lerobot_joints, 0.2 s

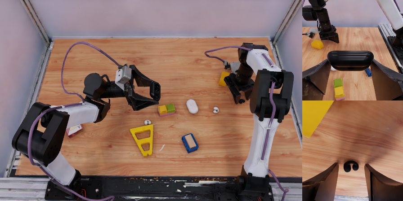R joints -5 132 105 -66 1 -27, 393 -358 14, -6 -2 -100, 38 -92 -1, 49. L joints -23 95 42 71 66 -18, 284 11 235, 0 -99 13, -100 0 1, 68. Camera -160 -5 943, 50 3 -86, 2 -100 -3
{"right_j1.pos": -4.8, "right_j2.pos": 132.2, "right_j3.pos": 105.3, "right_j4.pos": -66.2, "right_j5.pos": 0.7, "right_j6.pos": -27.1, "right_grip.pos": 53, "left_j1.pos": -23.1, "left_j2.pos": 95.0, "left_j3.pos": 42.2, "left_j4.pos": 71.5, "left_j5.pos": 66.0, "left_j6.pos": -17.6, "left_grip.pos": 74}

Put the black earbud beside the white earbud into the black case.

{"right_j1.pos": -4.8, "right_j2.pos": 132.5, "right_j3.pos": 105.3, "right_j4.pos": -66.2, "right_j5.pos": 0.9, "right_j6.pos": -27.2, "right_grip.pos": 54, "left_j1.pos": -23.1, "left_j2.pos": 95.0, "left_j3.pos": 42.2, "left_j4.pos": 71.5, "left_j5.pos": 66.0, "left_j6.pos": -17.6, "left_grip.pos": 30}
